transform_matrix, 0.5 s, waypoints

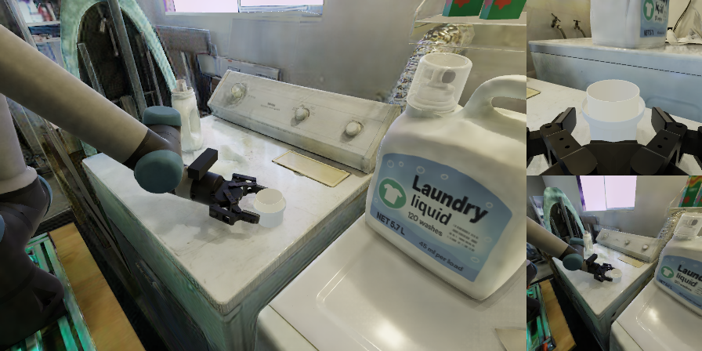R 467 -238 39, 49 -85 -18, -87 -50 0, 85. Camera 153 -600 421, 56 63 -54, 73 -68 -4
matrix: 0.092 -0.866 0.491 0.467 -0.156 -0.500 -0.852 -0.238 0.984 0.002 -0.181 0.039; gripper: 0.085

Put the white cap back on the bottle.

matrix: 0.083 -0.866 0.493 0.477 -0.150 -0.500 -0.853 -0.254 0.985 -0.003 -0.171 0.037; gripper: 0.045
